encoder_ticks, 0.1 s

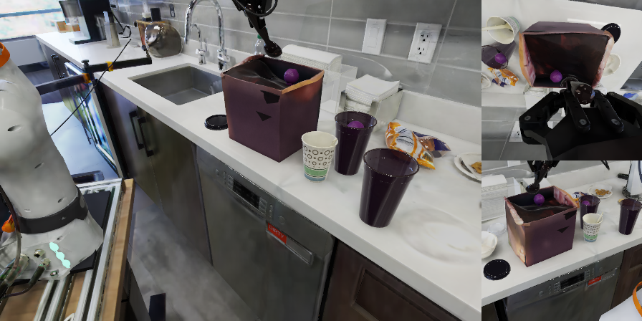R joints 18 -14 6 -121 6 128 -11, 517 252 360, 29 20 -94, -53 85 1, 27. Camera 300 -537 478, 16 82 -55, 97 -22 -4
2253,1886,2119,675,2117,3503,1923,27

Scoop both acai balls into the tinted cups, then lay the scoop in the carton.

2238,2038,2120,886,2070,3298,1930,0
